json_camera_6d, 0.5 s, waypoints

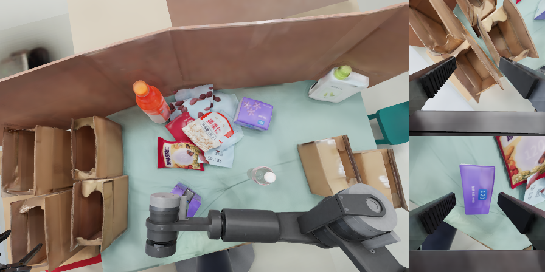R -81 238 709, 0 11 99, 55 -83 9, 73. L -469 271 536, -4 -15 99, 87 49 11, 75. Camera 868, 0 -12 -99
{"right": {"position": [-0.081, 0.238, 0.709], "rotation": [-0.832, -0.552, 0.056, 0.555, -0.827, 0.093], "gripper": 0.073}, "left": {"position": [-0.469, 0.271, 0.536], "rotation": [0.498, -0.860, -0.108, 0.866, 0.487, 0.110], "gripper": 0.075}}

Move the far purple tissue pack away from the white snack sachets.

{"right": {"position": [-0.081, 0.235, 0.692], "rotation": [-0.827, -0.559, 0.059, 0.562, -0.822, 0.094], "gripper": 0.075}, "left": {"position": [-0.469, 0.271, 0.536], "rotation": [0.498, -0.860, -0.108, 0.866, 0.487, 0.111], "gripper": 0.075}}
